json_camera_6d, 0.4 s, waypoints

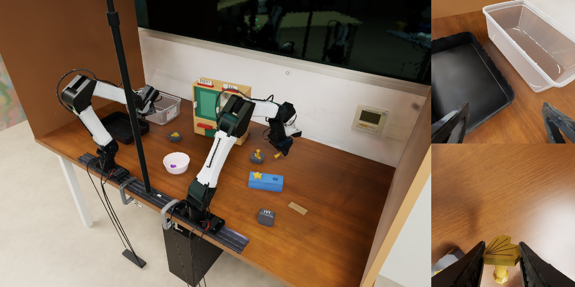R 301 35 1372, 30 71 64, 48 47 -74, 38. L -371 -161 1540, -26 1 97, 91 -33 25, 78. Camera 901, -1 -82 -57
{"right": {"position": [0.301, 0.035, 1.372], "rotation": [0.827, -0.526, 0.197, 0.477, 0.473, -0.740], "gripper": 0.038}, "left": {"position": [-0.371, -0.161, 1.540], "rotation": [-0.319, -0.945, -0.072, 0.912, -0.327, 0.248], "gripper": 0.078}}

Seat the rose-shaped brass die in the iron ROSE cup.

{"right": {"position": [0.247, -0.009, 1.363], "rotation": [0.913, -0.408, -0.018, 0.337, 0.776, -0.534], "gripper": 0.000}, "left": {"position": [-0.349, -0.134, 1.540], "rotation": [-0.359, -0.905, 0.230, 0.931, -0.366, 0.015], "gripper": 0.071}}
